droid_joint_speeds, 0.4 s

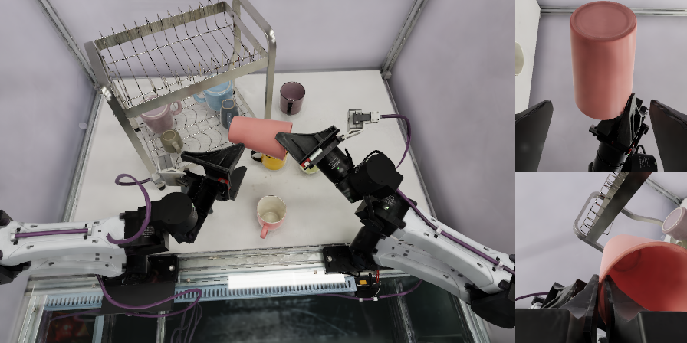R joints 49 35 30 19 9 60, 192 -80 360, 75 62 24, 46 -22 -86, 6. L joints -83 53 35 17 -58 -92, 164 18 320, 91 -42 0, 0 0 100, 89. Camera -155 -4 857, 47 -3 -88, -6 -100 0

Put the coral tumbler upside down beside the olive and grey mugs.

[0.00, 0.00, 0.00, 0.00, 0.00, 0.00, 1.00, 0.06, 0.24, 0.13, 0.11, 0.08, -0.02, 0.01]
